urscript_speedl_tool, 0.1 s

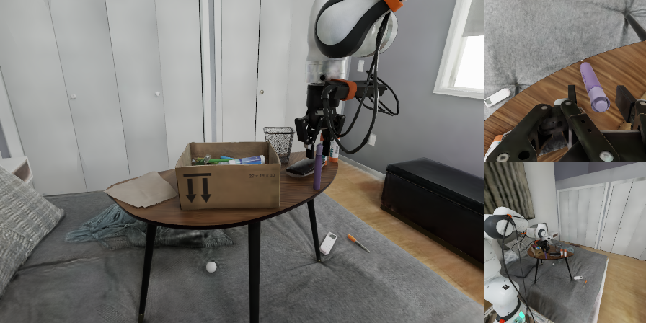R 187 202 669, 0 100 0, -89 -1 -45, 46. Camera 300, 0 32 95, 100 1 0

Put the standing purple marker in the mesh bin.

speedl(in_tool([0.000, 0.000, 0.000, 0.00, 0.00, 0.00]), a=5)
rq_move(122)
